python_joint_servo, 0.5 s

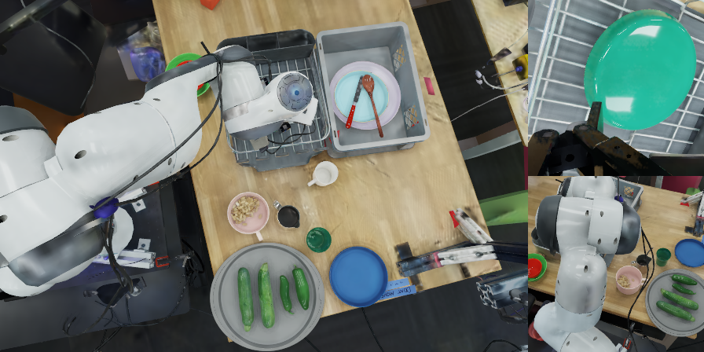R joints -14 19 35 -124 11 141 -8, 516 241 214, -9 30 -95, -30 90 31, 88. Camera 442 -86 1114, 3 15 -99, 98 -18 0
arm.servo_j([-0.248, 0.323, 0.605, -2.169, 0.185, 2.456, -0.148])
arm.gripper.move(0.088)

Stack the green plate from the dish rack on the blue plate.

arm.servo_j([-0.232, 0.495, 0.563, -2.082, 0.106, 2.497, -0.163])
